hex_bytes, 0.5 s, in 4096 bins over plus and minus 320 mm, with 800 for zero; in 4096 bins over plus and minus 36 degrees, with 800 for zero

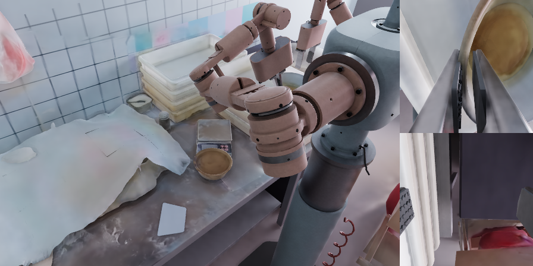R 482 646 1256, -2 100 0, 75 1 66, 82. L 302 608 979, 35 92 16, 84 -39 38, 7. Camera 898, 0 65 76, 100 0 0

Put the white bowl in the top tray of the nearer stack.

8008008008008008000038108078AF8017FD7F9FFF
